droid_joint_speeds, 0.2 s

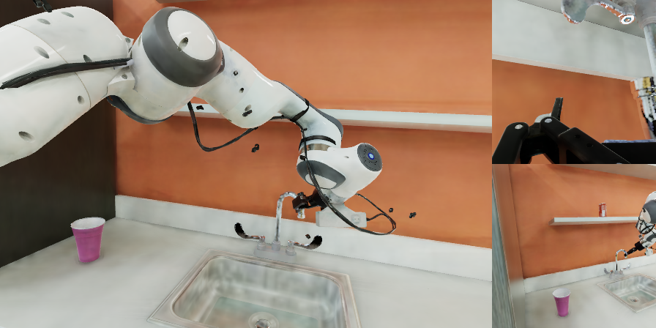R joints -13 50 -31 -80 89 120 -111, 743 -348 187, 70 34 -62, -43 90 1, 87. Camera -95 -344 450, 96 25 -15, 26 -96 6

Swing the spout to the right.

[-0.01, -0.01, 0.02, 0.00, -0.01, 0.01, 0.00, 0.00]
